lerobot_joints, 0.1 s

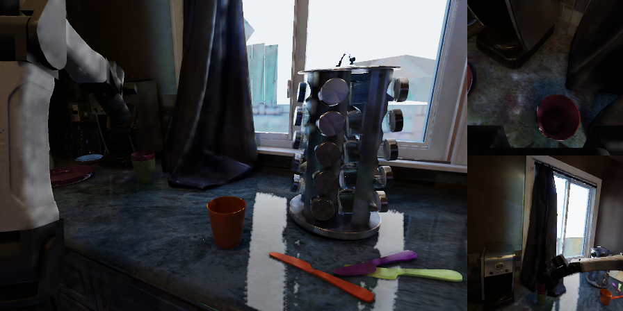R joints 36 108 89 -22 2 -1, 413 294 146, 63 41 -66, 58 -81 5, 29. Camera -81 -337 297, 85 46 -26, 47 -88 -2
{"j1.pos": 36.4, "j2.pos": 108.1, "j3.pos": 88.6, "j4.pos": -22.0, "j5.pos": 2.4, "j6.pos": -1.5, "grip.pos": 39}

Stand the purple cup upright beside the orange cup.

{"j1.pos": 37.5, "j2.pos": 113.2, "j3.pos": 94.5, "j4.pos": -23.8, "j5.pos": 3.8, "j6.pos": -0.7, "grip.pos": 39}
